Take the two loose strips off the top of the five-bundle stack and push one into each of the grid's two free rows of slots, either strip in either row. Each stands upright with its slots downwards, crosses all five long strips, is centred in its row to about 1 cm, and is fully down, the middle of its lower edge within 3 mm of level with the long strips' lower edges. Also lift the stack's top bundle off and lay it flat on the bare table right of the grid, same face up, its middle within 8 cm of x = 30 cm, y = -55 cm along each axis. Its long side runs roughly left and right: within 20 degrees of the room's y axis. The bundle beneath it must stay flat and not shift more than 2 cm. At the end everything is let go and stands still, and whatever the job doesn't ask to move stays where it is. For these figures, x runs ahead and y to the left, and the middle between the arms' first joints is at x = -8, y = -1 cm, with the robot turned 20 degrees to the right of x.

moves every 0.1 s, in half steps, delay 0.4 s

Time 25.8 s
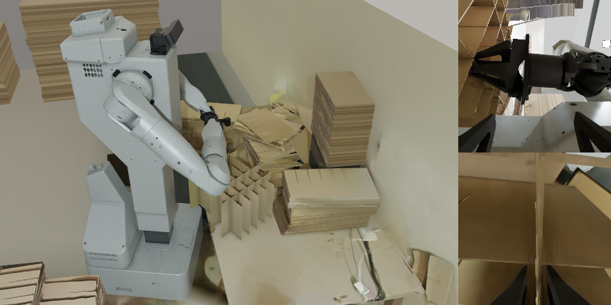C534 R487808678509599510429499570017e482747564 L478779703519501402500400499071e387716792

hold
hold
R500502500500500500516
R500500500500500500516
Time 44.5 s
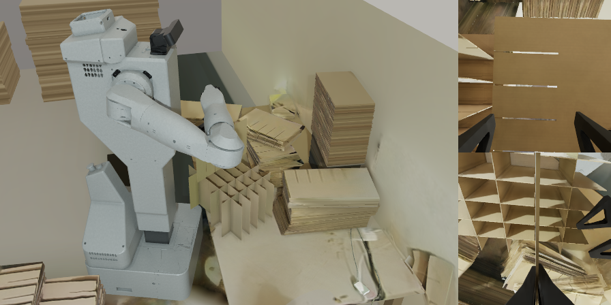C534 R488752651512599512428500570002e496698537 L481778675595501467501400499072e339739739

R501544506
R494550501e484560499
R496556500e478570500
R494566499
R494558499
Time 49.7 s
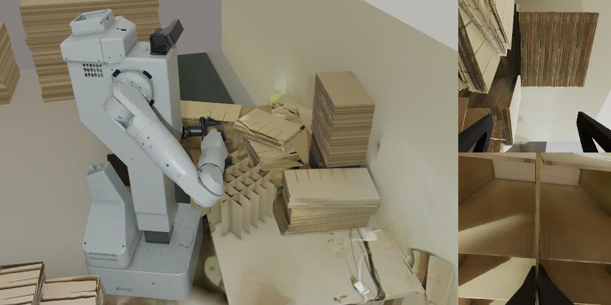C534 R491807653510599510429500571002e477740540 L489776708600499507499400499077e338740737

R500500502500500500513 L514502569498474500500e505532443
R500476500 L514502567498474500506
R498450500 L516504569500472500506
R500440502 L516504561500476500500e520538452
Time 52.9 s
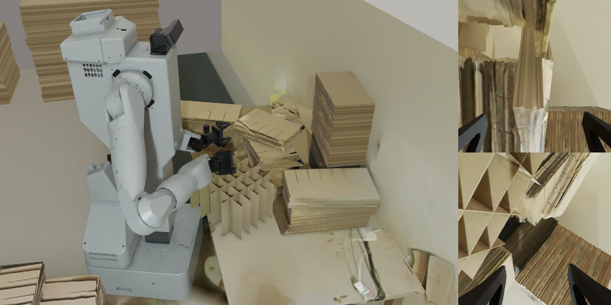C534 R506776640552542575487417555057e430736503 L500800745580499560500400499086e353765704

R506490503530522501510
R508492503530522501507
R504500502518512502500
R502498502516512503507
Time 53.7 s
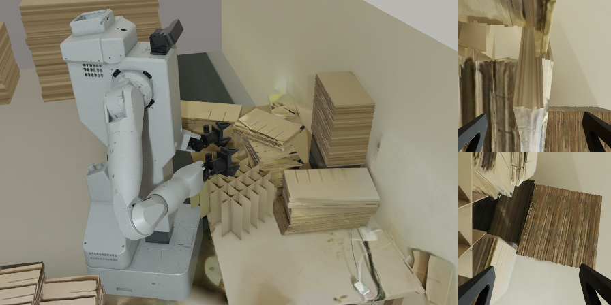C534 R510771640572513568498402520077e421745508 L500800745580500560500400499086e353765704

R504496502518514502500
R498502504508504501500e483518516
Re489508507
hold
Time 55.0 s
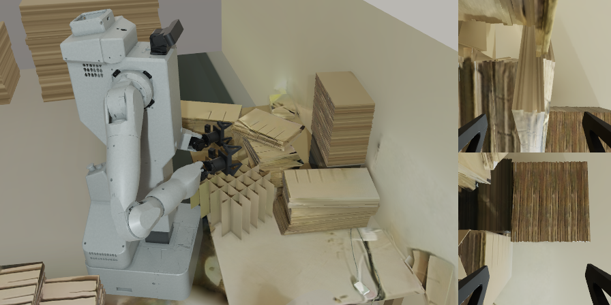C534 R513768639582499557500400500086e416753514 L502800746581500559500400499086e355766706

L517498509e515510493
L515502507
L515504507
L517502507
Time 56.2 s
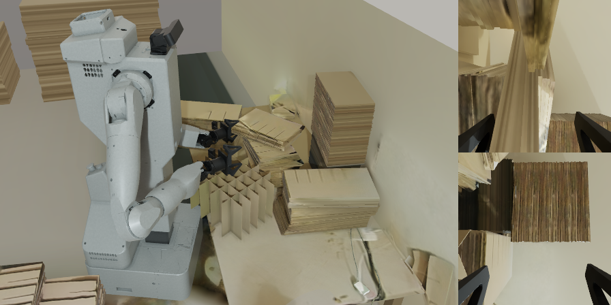C534 R513768639582499557500400500086e416753514 L511799753580499560500400499062e363770708

L502498500500500500460
hold
hold
hold
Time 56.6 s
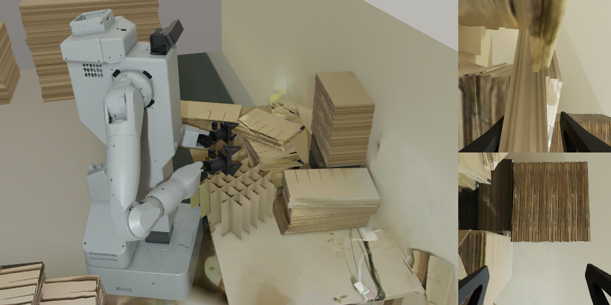C534 R513768639582499557500400500086e416753514 L511800753580500560500400500045e363770708

hold
L502486500
L504472498
L504462496
L504456496
L504450496
L503442494503502494490e495498490
L506448495505502491490e497500488
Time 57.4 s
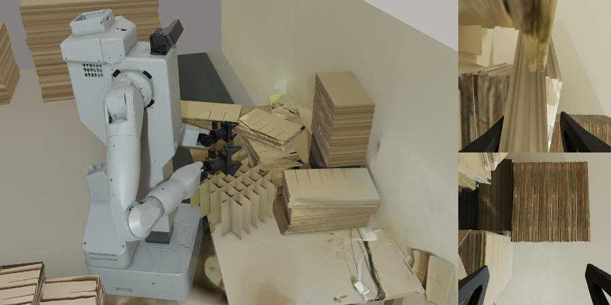C534 R513768639582499557500400500086e416753514 L511798753580503560502400501045e363770708

L506454497507500489490
L506460495507500487490
L508460497509502487490
L508460499507502487490
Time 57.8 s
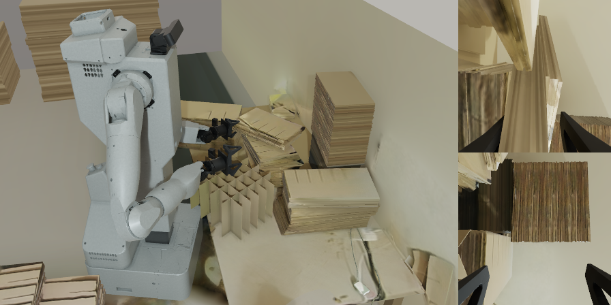C534 R513768639582499557500400500086e416753514 L511795753580507560507400503045e361769709

L508458499507502487490
L508464499505502491490
L506478499503500494490
L502490500
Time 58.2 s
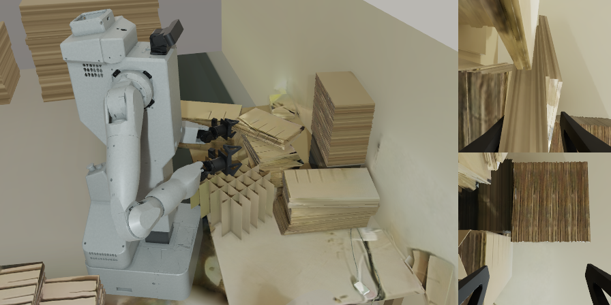C534 R513768639582499557500400500086e416753514 L510795752579507561506400504045e361769708

hold
hold
hold
L499476494500502500490
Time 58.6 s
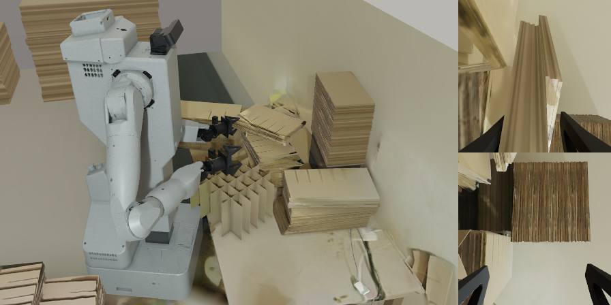C534 R513768639582499557500400500086e416753514 L511791752580502560501400501045e361769708

L501452488
L501448462502508500490
L500458438502514498490
L496480436500514502490e478490480
L494492434498516504490e478488478
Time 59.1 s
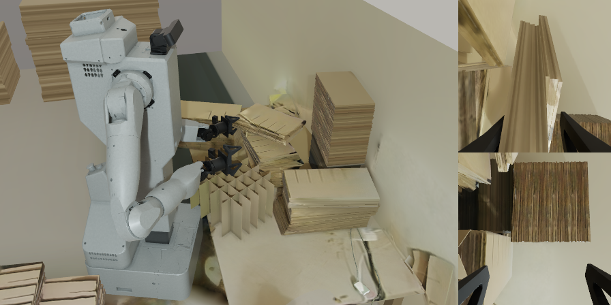C534 R513768639582499557500400500086e416753514 L511789751580503560502400502045e361769708

L494492430496516502490
L492486438498514500490
L496482438500516500490
L498482432500518500490
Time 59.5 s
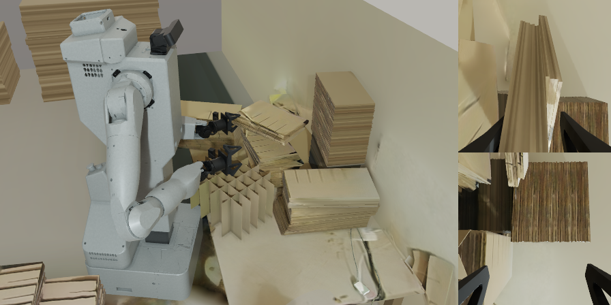C534 R513768639582499557500400500086e416753514 L512780740585500552501400499045e358767709

L498486434500518500490
L496488434500520502490e484488497
L496488432498520502490e486490495
L494486436498516500490
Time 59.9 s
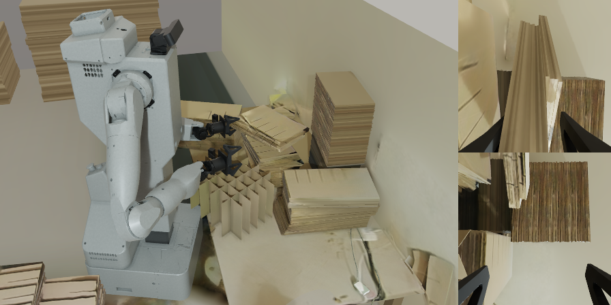C534 R513768639582499557500400500086e416753514 L511778727590501543501400500045e354765707

L496484434498516500490
L496486432498518500490
L496486438498518500490
L497492462498510502490
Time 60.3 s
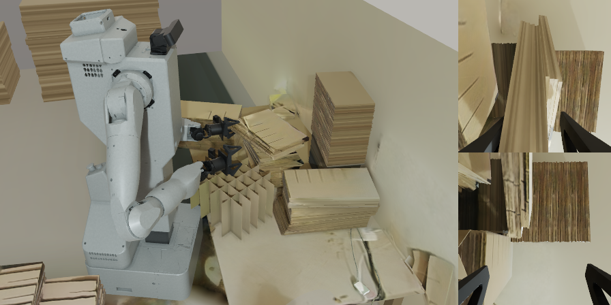C534 R513768639582499557500400500086e416753514 L511775714595501530501400499045e351763708

L497494470498508502490
L498494474498506502490
L497494470498508500490
L497494472498506500490
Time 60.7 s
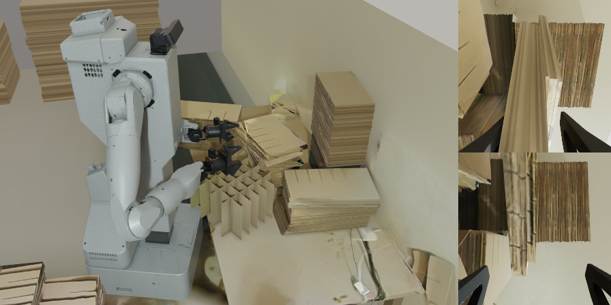C534 R513768639582499557500400500086e416753514 L511772701598501519501400499045e350762710

L498496474498506500490
L500494480
L500494482498504500490
L500494482496504500490
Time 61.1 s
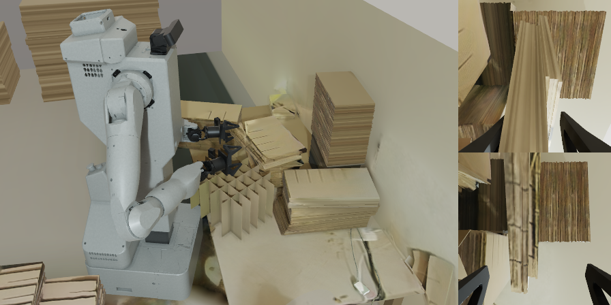C534 R513768639582499557500400500086e416753514 L511771697599501515501400499045e350762711

L500494482496506500490
L501496486
L501498490
L499498494
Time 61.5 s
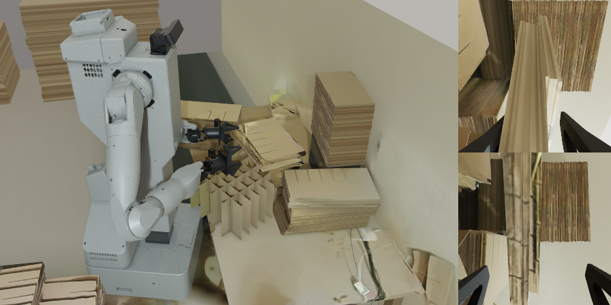C534 R513768639582499557500400500086e416753514 L510771693599501511501400499045e350761712

hold
hold
hold
hold
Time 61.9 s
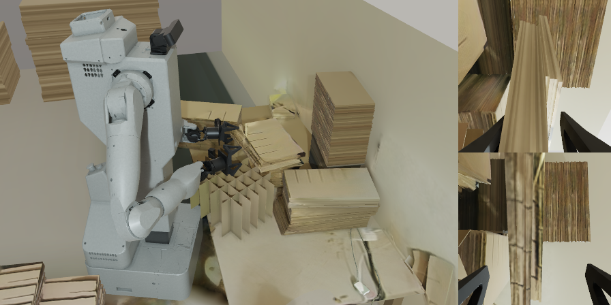C534 R513768639582499557500400500086e416753514 L510770692600501509501400499046e351761712

hold
hold
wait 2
R519502512500506500500
R539506527500510500500
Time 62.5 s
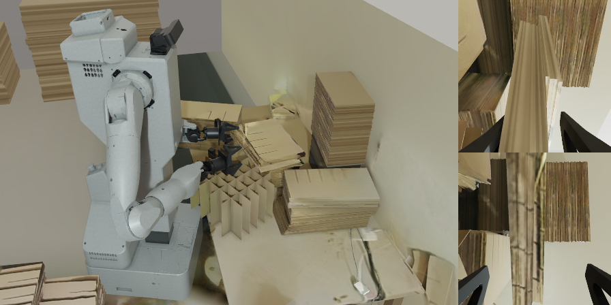C534 R513768639582499557500400500086e416754515 L510770691600501509501400499046e351761712

R548504538500512500500
R550496540502512500500
R551496536502512498500
R549502536502512500500 Le505500516
R549502536500512500500e518542567 Le506500518
R550500538500512500500e514542571
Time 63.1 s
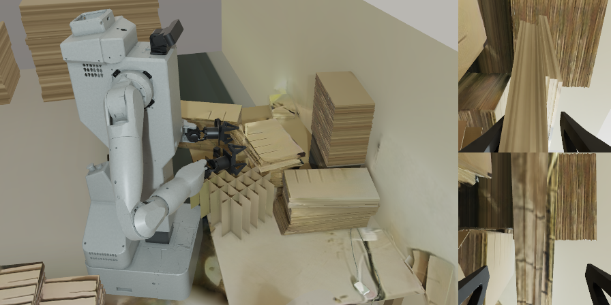C534 R519770644586501552500400501086e420759521 L510770691600501509501400500046e351761713

R528498524502508500460
R503504514502502502460
R498504500500500500460
R500502498500500500460
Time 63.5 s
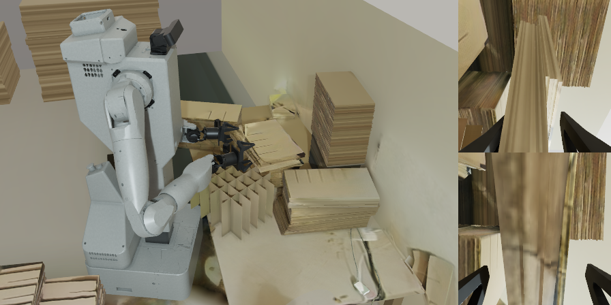C534 R530770650590500544500400501086e425766532 L510770690600502509502400500046e351761714

R500500498500500500460
R500500498500500500460
R500500498500500500460
L500500500500500500528
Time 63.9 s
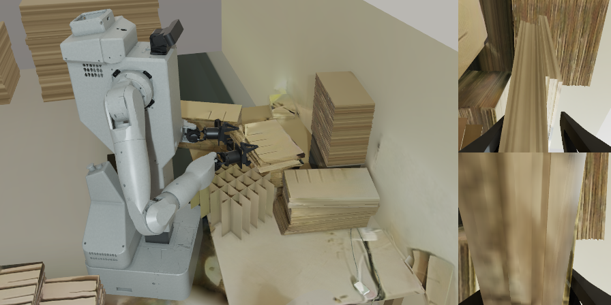C534 R532770653591500542500400500046e426769537 L510770690600501508501400500046e351761715

L500500500500500500528
L500502500500500502524
R500492502 L500512502500500504505
R500490502 L500514504
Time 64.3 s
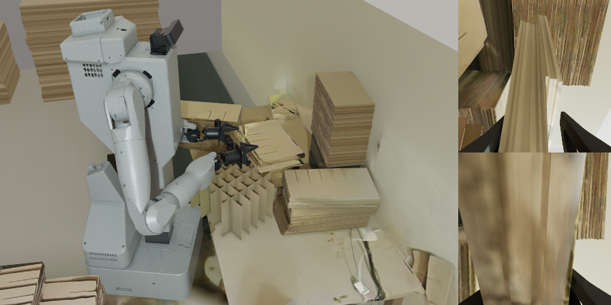C534 R532770652591500542500400500046e426769537 L510770690600501508501400500046e351761715

R500492502 L500512502
R498492502 L498510502
R498494502 L470508499500500504512
R500494502 L439506495500500504512
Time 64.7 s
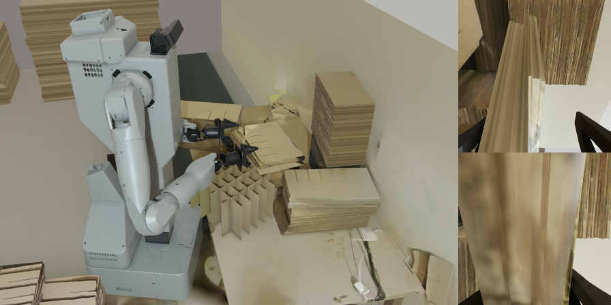C534 R532772652591502542502400501046e425769537 L510768690600500508500400501073e351761715

R500494502 L441506495500500502506
R507494463500506502490 L456498504
R508492431498506502490e467484465 L473488510
R502488415498504502490e457476450 L473480514e479470534
R499500442 L479488514e489478537
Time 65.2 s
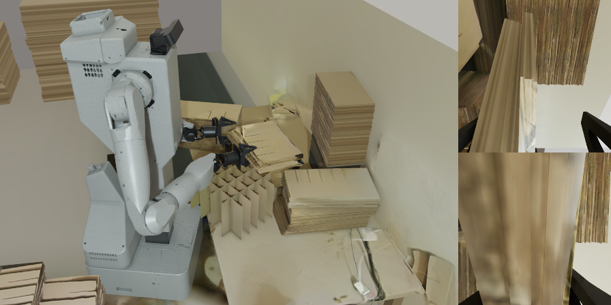C534 R530773654590502544501400500046e424768536 L505767690600499509499400500085e347758715

R492506453499498506490 L486512501501502508500
R490488451500496502490 L494524497501500508500
R496474430500500500490 L496526498499500508500
R503480444 L496526500499500508500e504496522
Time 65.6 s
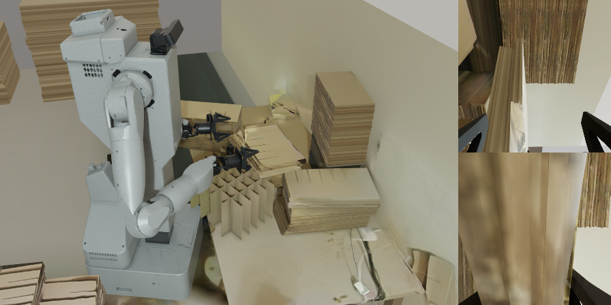C534 R532772641592504540503400502046e420766530 L500761692600496509496400500085e342753718

R500486450 L494524499499500508500e507496530
R492484451502496502490 L496524496499502508500
R492484432500498502490 L498516498
R501484446e477470468 L498510500
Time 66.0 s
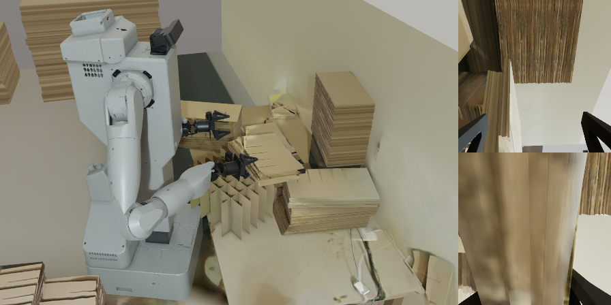C534 R531773629591509540508400504046e416760521 L499760693600496509496400499085e342751721

R501486448500502500490e477470470 L498506500e508498527
R493488448502498504490 Le513498533
R490488435
R499486446498500500490
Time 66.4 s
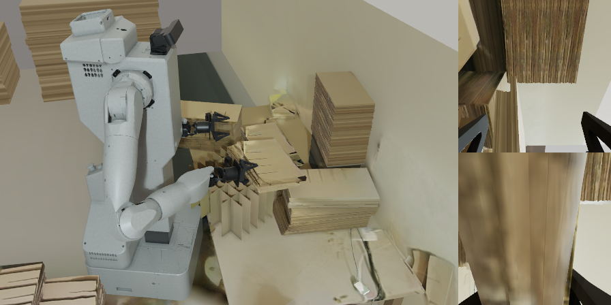C534 R530773617591511539510401505046e412753513 L499762693600498508499400499085e343751725

R501490448
R497490448502498502490 Le513500531
R498492432 Le517500537
R503494447
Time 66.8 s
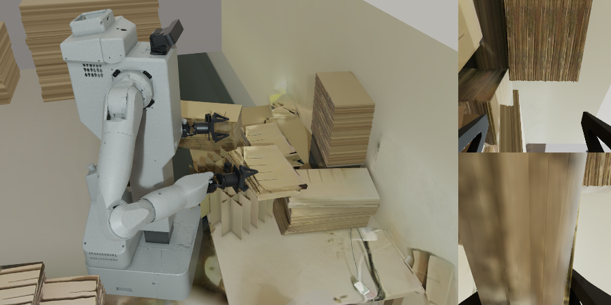C534 R529773606591514539513401506046e407745506 L498763692600500507500400500085e344751728

R503496449500500500490
R499498448502500502490
R500500430500500502490 Le512498527
R505500445 Le515498531
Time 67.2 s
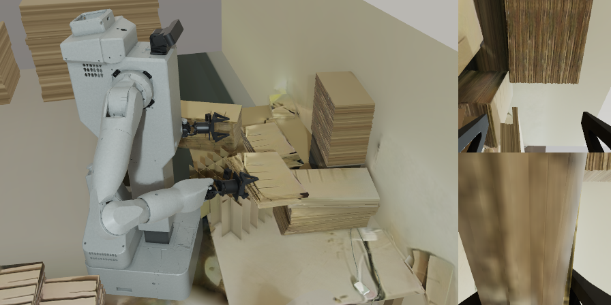C534 R529773594591516538515401506046e404736500 L499763693600500508500400499085e345751731

R505502447e487472487
R503502447e485472487
R502510434502500500490
R503512447
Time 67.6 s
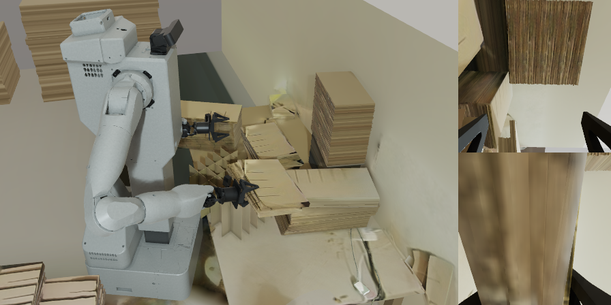C534 R529775582591519537517402507046e402729495 L498763692600500509500400500085e346751732

R507506447
R507500445504498500490 Le509500515
R508506429 Le509500515
R509506441
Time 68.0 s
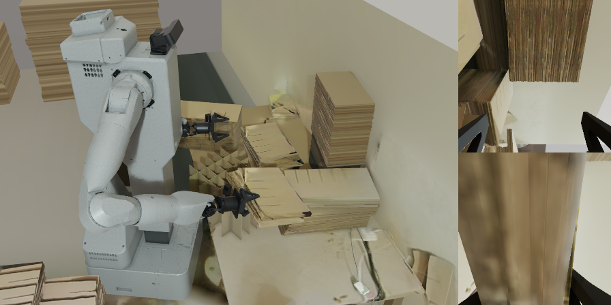C534 R529778571591520537518402508046e400723492 L499763692600500508500400500085e347750735

R509504445
R507502447504500500490
R508508431
R511504441
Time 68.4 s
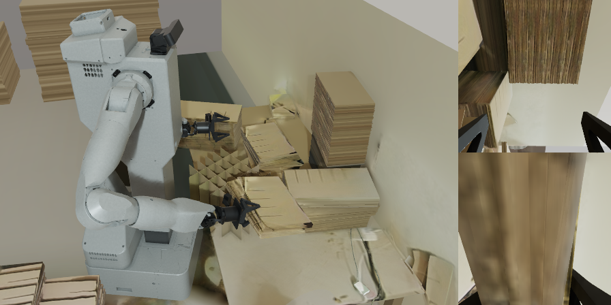C534 R529781560590521537519402509046e399717490 L499763693600500509500400500085e348750737

R513502443
R511502443504500498490
R510510429502502500490
R511504443
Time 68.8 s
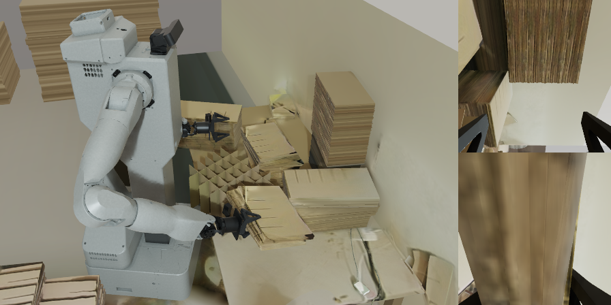C534 R530785549590522537520403509046e399713489 L499763693600500508500400500085e348750737

R511510449
R510516453
R509524447
R509538449502504500490
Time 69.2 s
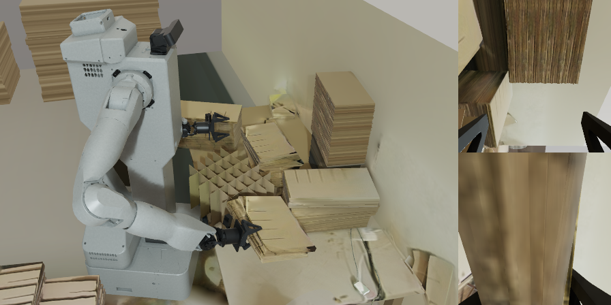C534 R530789538590524537521403510046e399712488 L499763693600500509500400500085e348750737

R511544461
R511538471506502499490e496550520
R507544483508502499490e496556524
R503554490508504497490
